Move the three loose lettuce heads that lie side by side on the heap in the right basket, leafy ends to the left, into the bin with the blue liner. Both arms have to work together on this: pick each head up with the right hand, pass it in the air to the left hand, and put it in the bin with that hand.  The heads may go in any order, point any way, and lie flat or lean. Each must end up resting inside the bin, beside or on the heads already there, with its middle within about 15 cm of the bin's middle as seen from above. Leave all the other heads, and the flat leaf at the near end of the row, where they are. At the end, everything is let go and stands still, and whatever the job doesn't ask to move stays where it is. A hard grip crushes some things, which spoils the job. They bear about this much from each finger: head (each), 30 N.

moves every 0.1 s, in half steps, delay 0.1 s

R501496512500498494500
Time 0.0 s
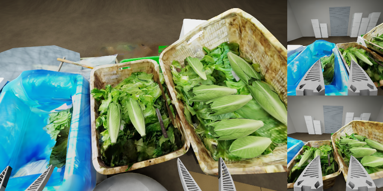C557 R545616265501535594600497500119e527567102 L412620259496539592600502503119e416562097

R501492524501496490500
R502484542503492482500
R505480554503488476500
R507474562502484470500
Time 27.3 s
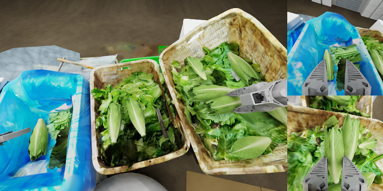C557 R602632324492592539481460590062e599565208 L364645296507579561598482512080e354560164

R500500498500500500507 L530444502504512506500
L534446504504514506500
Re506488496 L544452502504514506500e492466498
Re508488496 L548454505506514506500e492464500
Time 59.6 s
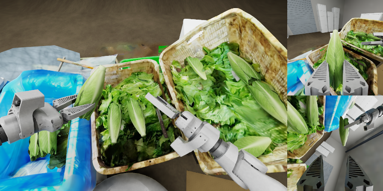C557 R509604317428499569461419457102e601575181 L444614317551551569581497442060e355562187

R504512496 L453528481490486505500
L437518481492478504500
L429526476490476507500
Re489518489 L430532470486476507500
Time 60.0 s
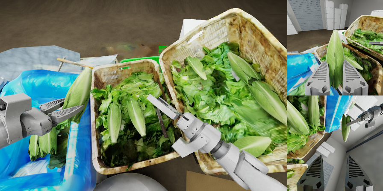C557 R510606316428499569461418458102e601577180 L433616315541555573588497453060e354561181

Re487522487 L428528472486474505500e504526470
R498514494 L437524475488476505500e507528474
L438526473488476503500
R502496504 L432526474490474505500
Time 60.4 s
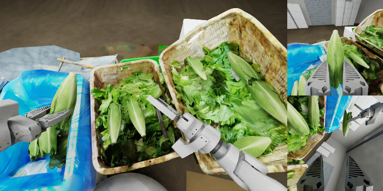C557 R510606316428499569461418458102e599579179 L419620310526562574595496470060e355564176

R502496504 L441526477490478505500
Re487520489 L445530475488478503500
Re487520487 L435534476488474505500
R500510496 L439534477490478505500
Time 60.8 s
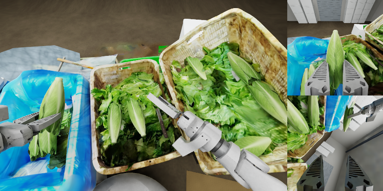C557 R510605317428499569461418458102e599580178 L407624306512567573599497487060e356566173

L447542481490478503500
L447554481488476501500
L449556481488476501500
Re489514491 L459560486490478503500e500498508
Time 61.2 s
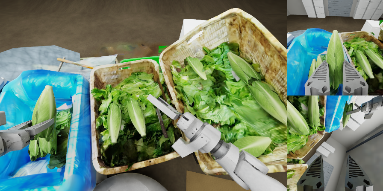C557 R510606316428499569461418458102e598581177 L396633302500573569600498503060e356568172

Re489516491 L471568490492480502500e499498516
R500506496 L469568492492480502500
R500500500 L476542495494486502500
L484540503498492502500
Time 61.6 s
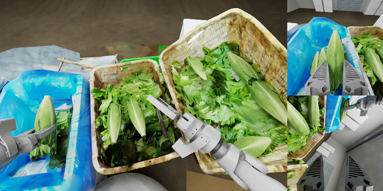C557 R510606316428499569461418459102e597583177 L391646299490577563599499516060e357570174

R500496502 L488558503498492502500e505510510
L494568498498494500500e507512510
L490540503500496500500
L496536500
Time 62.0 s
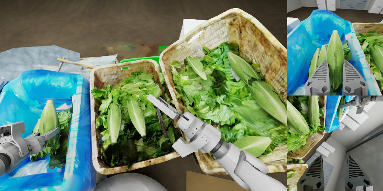C557 R510606316428499569461418458102e597583177 L389656299487577562598500521060e358572176

L498540500
Re494510494 L498536500
Re494510494 L498528500
R500504498 L498524500
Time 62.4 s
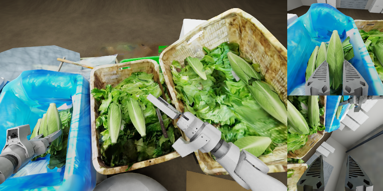C557 R510605316428499569461418458102e596584176 L389664299487578562598500521060e359575176

L498514500
L498512502
L498512502
L498512500
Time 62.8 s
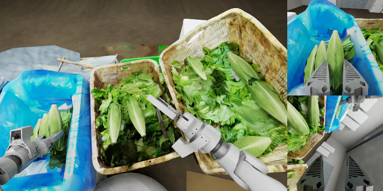C557 R510606316428499569461418458102e596584176 L389667299487578562598500521060e360576176

L498512500
L500514500
L498512500
L498508500
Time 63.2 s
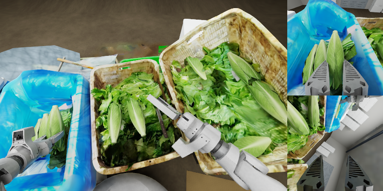C557 R510606316428499569461418458102e596584176 L389669299487578562598499521060e360577176

L498506500
L500504498
hold
hold
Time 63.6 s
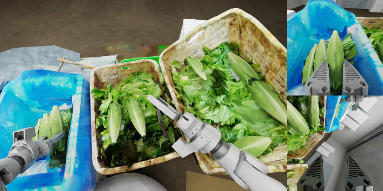C557 R510606316428499569461418458102e596584176 L389670299487578562598499521060e361577176

L500506500
L500510500
L498510500
L498508500
L500510500
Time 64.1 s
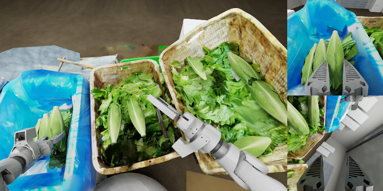C557 R510606316428499569461418458102e596584176 L389671299487578562598500521060e361577177

L500510500
L498508500
L498510500
L500510500
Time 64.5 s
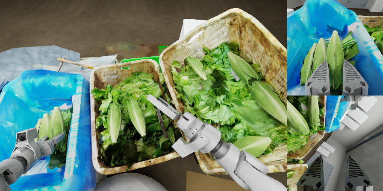C557 R510606316428499569461418458102e596584176 L389673299487578562598500521060e361578177

L500500500
L500500500
hold
hold
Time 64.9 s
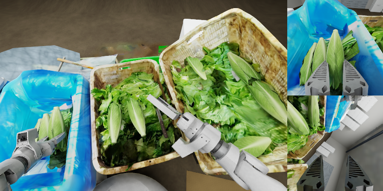C557 R510606316428499569461418458102e596584176 L389673299487578562598500521060e361578177

hold
L500500500500500500521
L500500500500500500521
L500498500500500500512
hold
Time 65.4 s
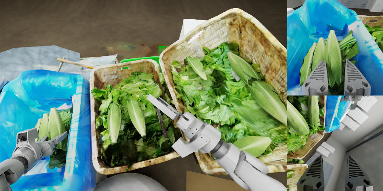C557 R510606316428499569461418458102e596584176 L389673299487578562598500521078e361578177

L500486498
L500476498
L498460494
L500446492
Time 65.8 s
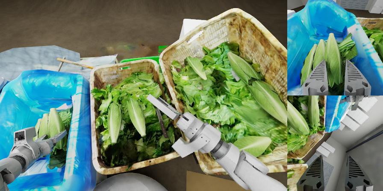C557 R510606316428499569461418458102e596584176 L389670300487577562598499522079e361578176

L499426490500504502500
L499414486502506504500e485472479
L501414480504510506500e484466469
L505418474504512504500
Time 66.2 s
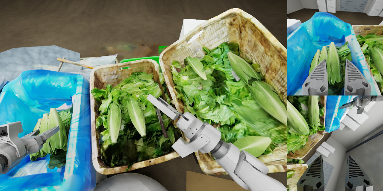C557 R510606316428499569461418458102e596584176 L388654300487576564598499521079e358572174

L506434470502510502500
L508450469500508502500
L507468476498506502500
L503478482e491468488
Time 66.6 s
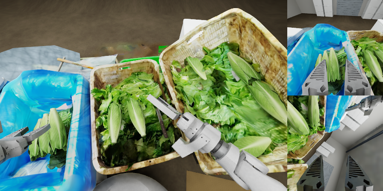C557 R510606316428499569461418458102e596584176 L389637297491573568599499515079e355565167

L499490488e492474494
L498500494
L500502496
hold
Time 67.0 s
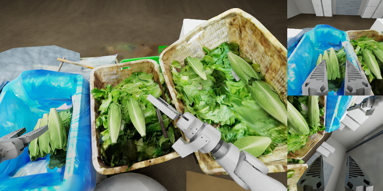C557 R510606316428499569461418458102e596584176 L389635295491573567599500513079e354562166

hold
hold
hold
hold
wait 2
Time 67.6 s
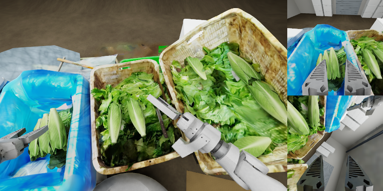C557 R510606316428499569461418458102e596584176 L389635295491573567599500513079e354562166

hold
hold
hold
hold
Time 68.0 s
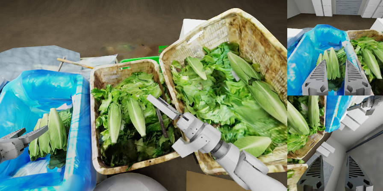C557 R510606316428499569461418458102e596584176 L389635295491573567599500513079e354562166

hold
hold
hold
hold
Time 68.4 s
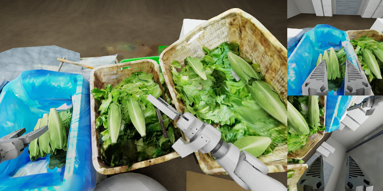C557 R510606316428499569461418458102e596584176 L389635295491573567599500513079e354562166

done
